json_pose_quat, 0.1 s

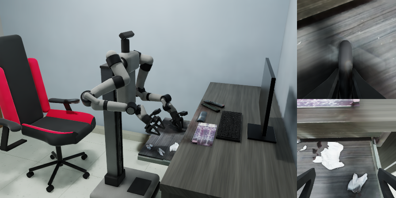R 398 -302 138, 84 -3 -54, -4 -100 0, 89. L 456 9 18, 55 -24 -80, -39 -92 1, 18. Base. Camera 825 -1692 877, -32 88 -34, 94 34 0
{"right": {"position": [0.398, -0.302, 0.138], "rotation": [0.010, 0.877, -0.015, 0.480], "gripper": 0.089}, "left": {"position": [0.456, 0.009, 0.018], "rotation": [0.066, 0.930, -0.189, 0.309], "gripper": 0.018}, "base": [0.000, 0.000, 0.000]}

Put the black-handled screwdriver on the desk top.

{"right": {"rotation": [0.011, 0.877, -0.014, 0.481]}, "left": {"position": [0.456, 0.011, 0.045], "rotation": [0.065, 0.931, -0.188, 0.305], "gripper": 0.000}}
